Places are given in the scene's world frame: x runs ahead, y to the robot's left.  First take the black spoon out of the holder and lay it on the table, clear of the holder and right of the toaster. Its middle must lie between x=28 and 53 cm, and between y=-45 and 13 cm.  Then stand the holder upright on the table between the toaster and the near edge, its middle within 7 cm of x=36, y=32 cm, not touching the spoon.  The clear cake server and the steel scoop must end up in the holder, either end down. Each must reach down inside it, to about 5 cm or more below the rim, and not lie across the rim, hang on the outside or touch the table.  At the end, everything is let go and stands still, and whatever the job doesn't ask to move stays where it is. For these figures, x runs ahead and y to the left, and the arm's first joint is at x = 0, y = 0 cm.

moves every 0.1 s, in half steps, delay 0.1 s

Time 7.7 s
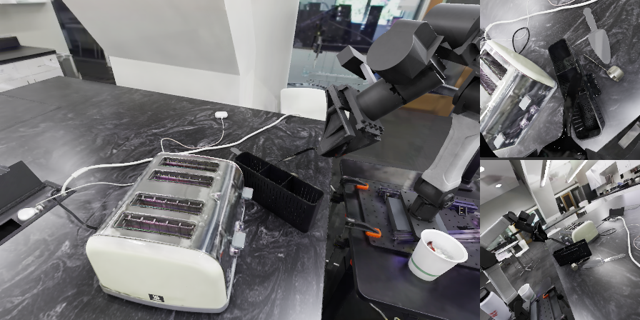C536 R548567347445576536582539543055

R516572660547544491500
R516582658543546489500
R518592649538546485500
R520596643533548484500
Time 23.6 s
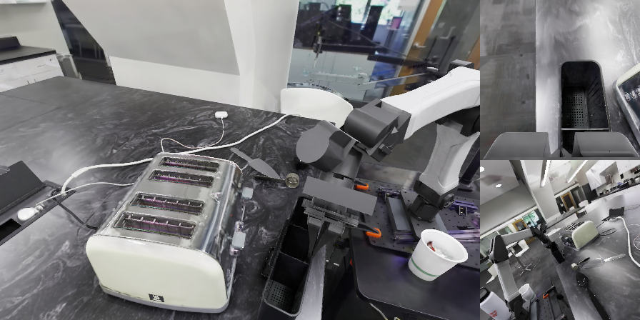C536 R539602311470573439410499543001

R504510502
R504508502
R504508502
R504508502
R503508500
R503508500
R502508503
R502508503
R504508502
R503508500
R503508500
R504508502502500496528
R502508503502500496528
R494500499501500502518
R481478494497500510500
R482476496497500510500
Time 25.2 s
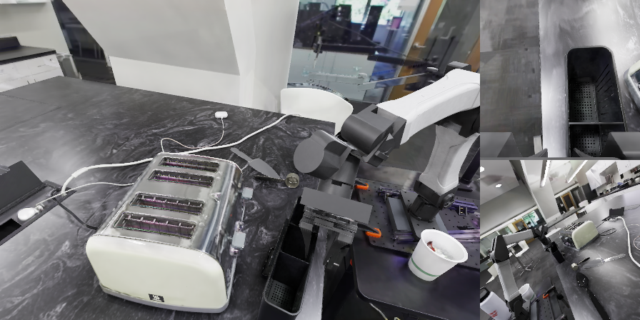C536 R542606312475576440410504543029

R482476496497500510500
R485478496497500510500
R486478498499500508500
R489468498497500510500
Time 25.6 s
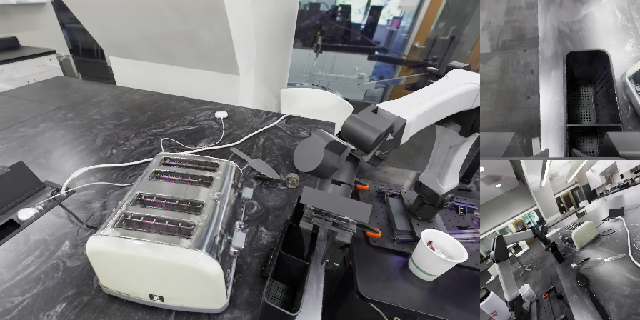C536 R541605311473575440410503543027

R492456499496500512500
R494430499493502517500
R497404500490502524500
R496388508490504527500
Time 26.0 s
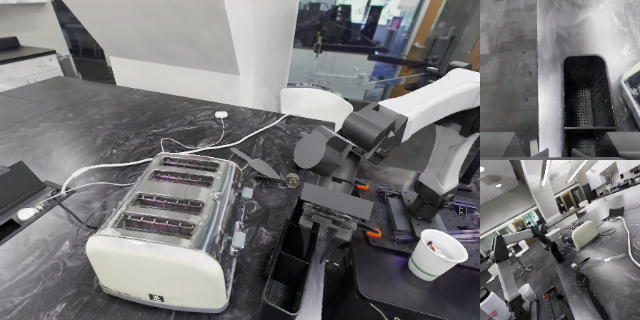C536 R540603311471574439410501543027

R494386516491508526500
R488408548495522513500
R484432580497534500500
R475458621500552486500
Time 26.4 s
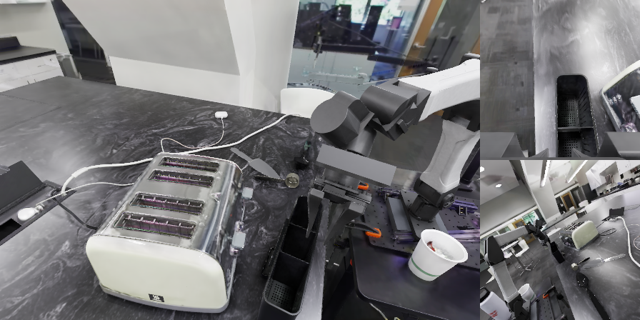C536 R538590314462569439412495548027

R472470643502564479500
R469488652504574475500
R465510655505580472500
R466544652508584467500
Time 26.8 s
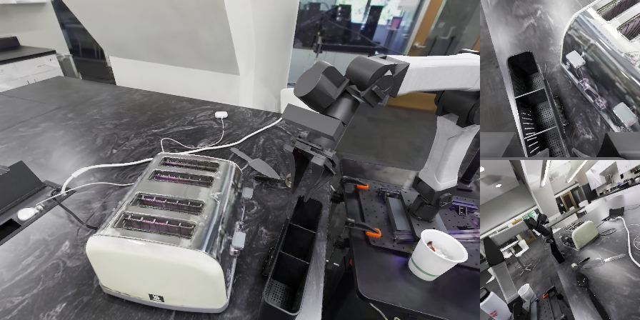C536 R533586341451576457437504578027

R470564651509588464500
R475570651509588464500
R480566652510590466500
R483562649511588470500
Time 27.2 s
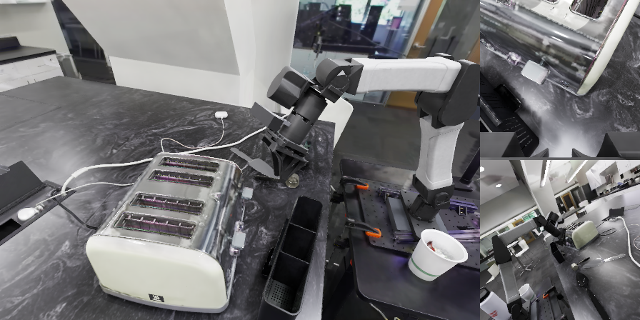C536 R529597365455588483479508597027

R486560645510586473500
R492552626508574477500
R494544609508564480500
R497530576505546487500
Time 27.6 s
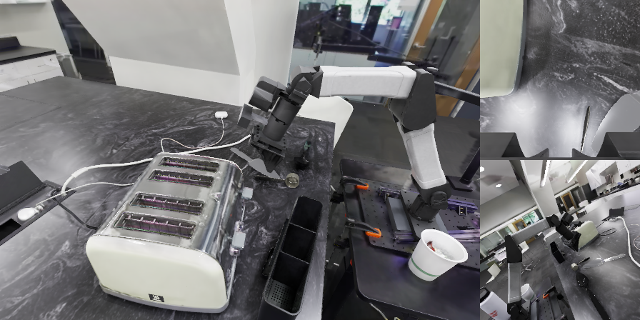C536 R527607386466594503520504598027

R496518550504532492500
R500508524502520496500
R499502513502510499500
R500500507502506499500
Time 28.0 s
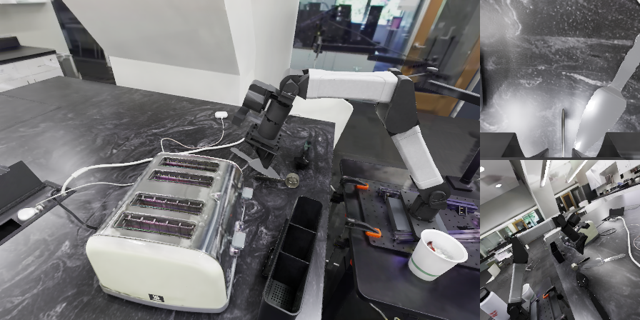C536 R526609391470595509532501595027

R502500506
R502502506
R503504505
R503504505
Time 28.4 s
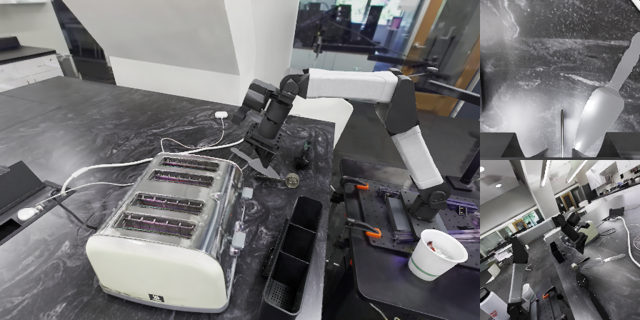C536 R526609392470595510533501594027

R502504503
R502502503
hold
hold
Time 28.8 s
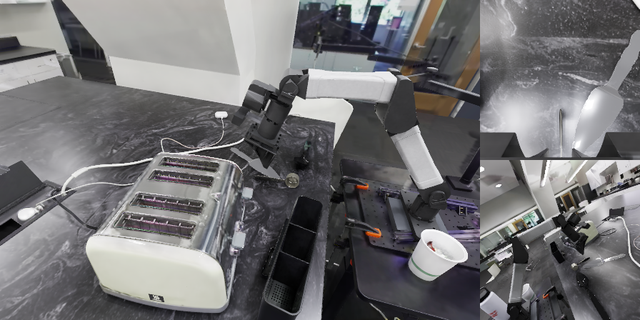C536 R526609392470595510534501594027

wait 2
R496512501499498498500
R492524499499498496500
R484548499498496494500
R479566498499494491500
R477566499497494492500
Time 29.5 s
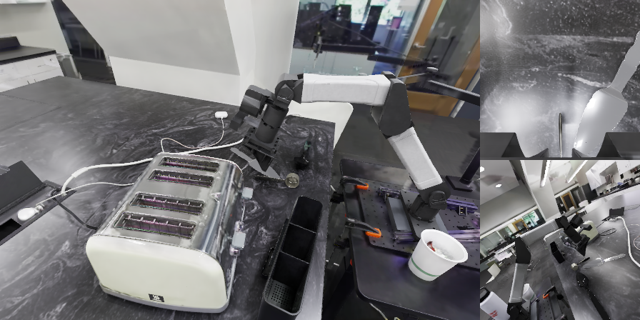C536 R525614393473596509534500594027

R477558499498494494500
R479538498499494498500
R482522498500494503500
R483508497501494504500
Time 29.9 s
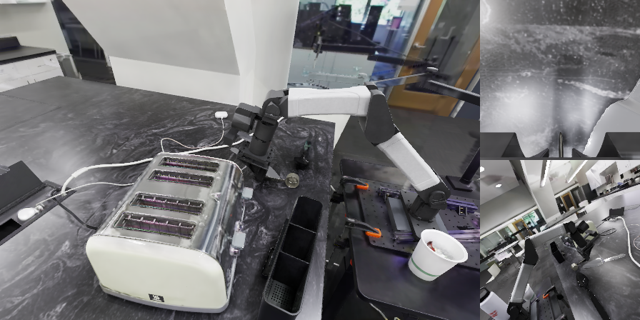C536 R523625393479597508533499594027

R489500495500494503500
R492500496500494503500
R494502495
R497502495
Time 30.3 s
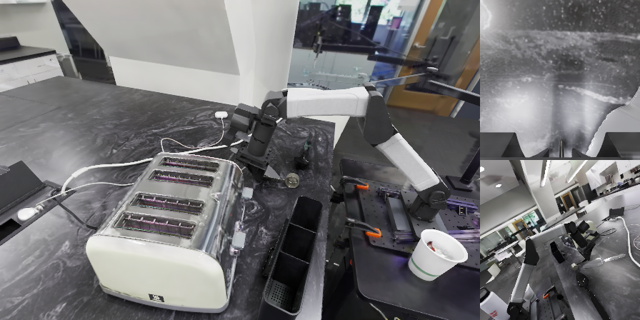C536 R522625393478597508533499594027

R497502495498494501495
R497502495500496500495
R497502495
R497502495
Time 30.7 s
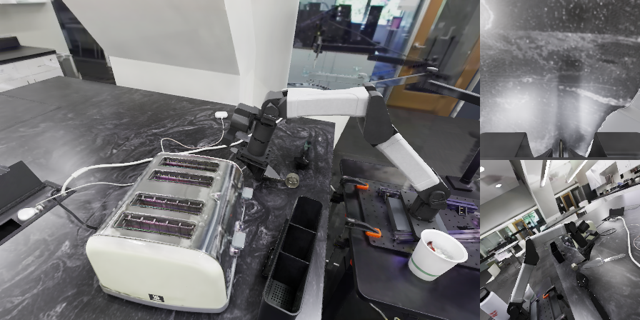C536 R522625394477597509532499595022

R498500497
hold
hold
R499500498500500500495
R500500500500500500495
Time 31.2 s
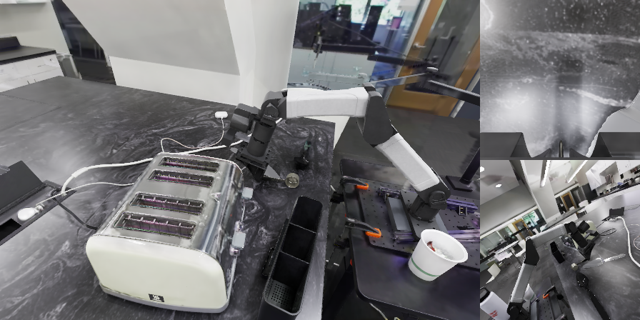C536 R522625394477597509532499595021

R500500500500500500490
R500500500500500500494
R500500500500500500495
R502500499500500500496
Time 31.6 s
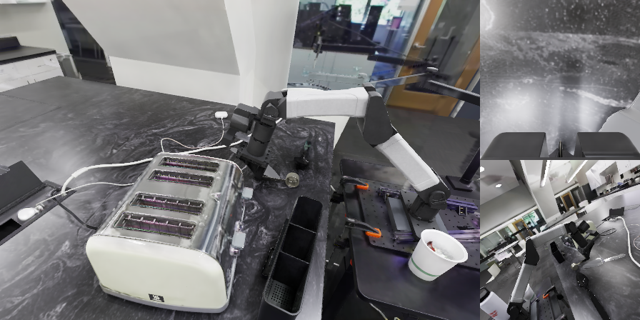C536 R522625393477597508532499595004

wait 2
R502500499500500500505
hold
R502486499500500503500
R502472499501500504500
R500440500501500512500
R500406500504500519500
R500394500503500522500
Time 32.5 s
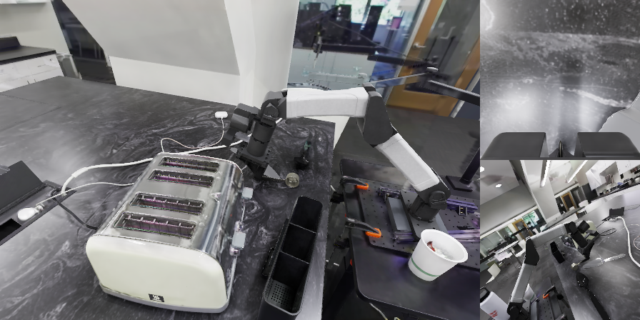C536 R522625394477597508532499595003

R502388499503500522500
R504416499503500515500
R504446499501500509500
R502462499501500509500
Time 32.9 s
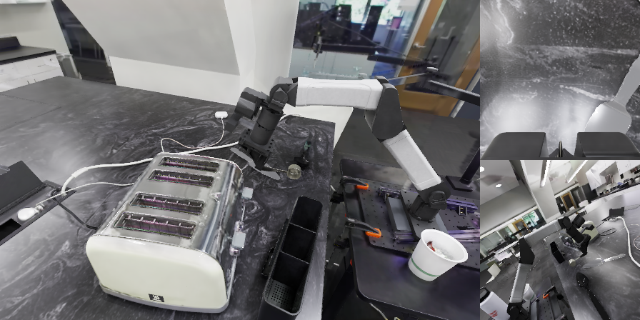C536 R521615394470595510532500595003

R500462500501500509500
R502462499500500507500
R503462500500500507500
R502464499500500507500
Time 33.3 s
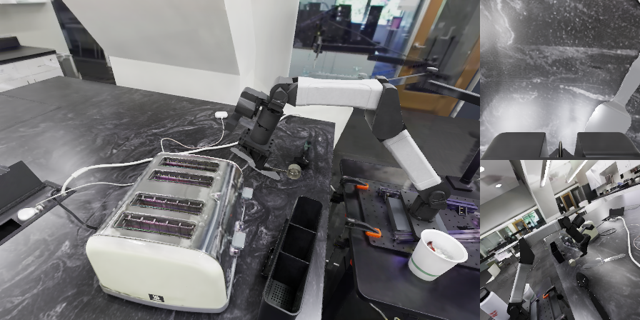C536 R522614393470595510532500595003

R499468498500500507500
R499480498
R500494500
R500504500
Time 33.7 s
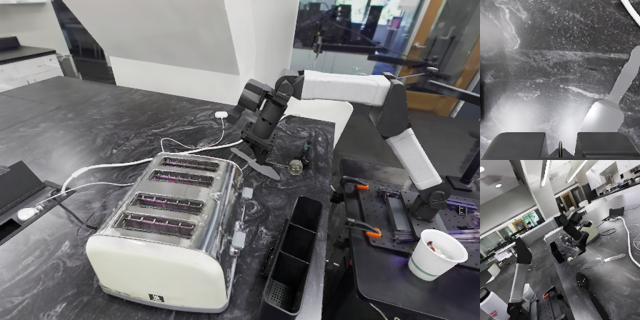C536 R522610394467594510532501595003

R497504500
R497504500
R497506500
R500510500
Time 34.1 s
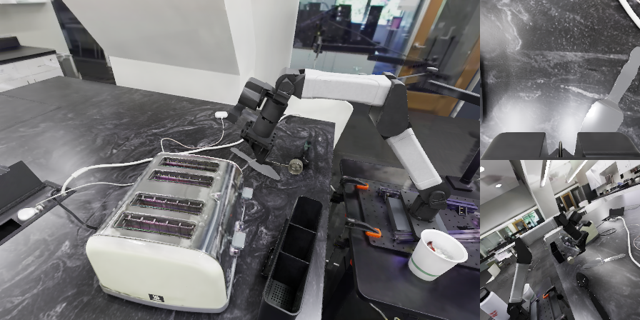C536 R521609393466594510531501595003

R500510500
R500510500
R500510500
R500510500
R499502488500496500500
R499494478497494502500
R501470450493486507500
R501448418490476514500
R504416382485466523500
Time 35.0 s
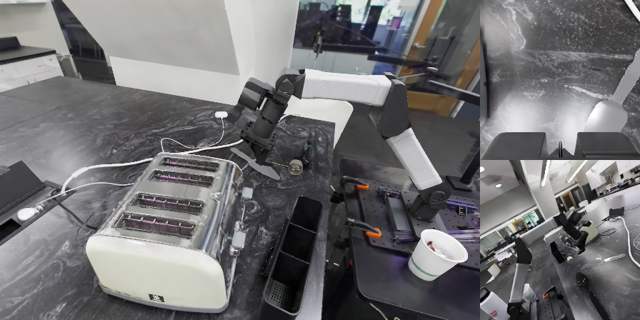C536 R521608391465593507529503596003

R508390359482458530500
R509380351480454534500
R512386351479454532500
R517402351478452531500
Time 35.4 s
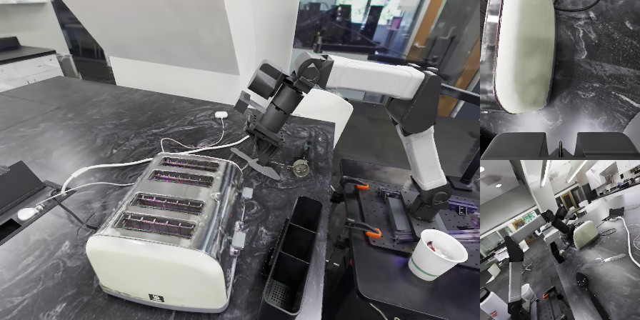C536 R520592370450586491507514599003

R517410351478452531500
R520414348478448535500
R525416345477446541500
R530424341477444543500
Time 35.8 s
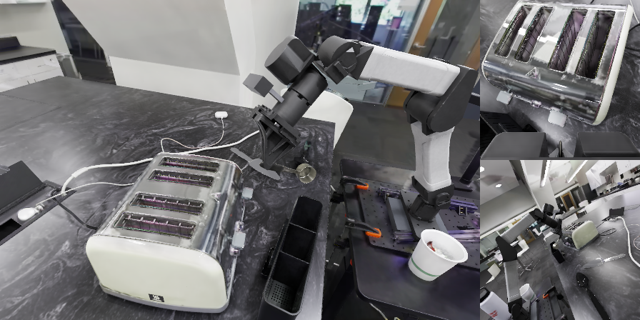C536 R518575342437569464473524593003

R534434338476442546500
R535448335478442548500
R538462336478442548500
R537478341479442547500
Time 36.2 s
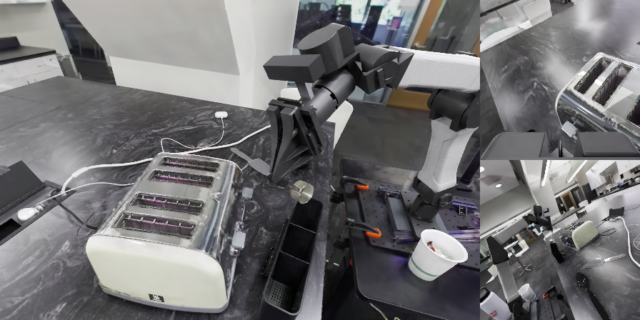C536 R517564318433543440443521579003

R534488348479444547500
R535506370482450540500
R532520386486456532500
R526554423494468516500
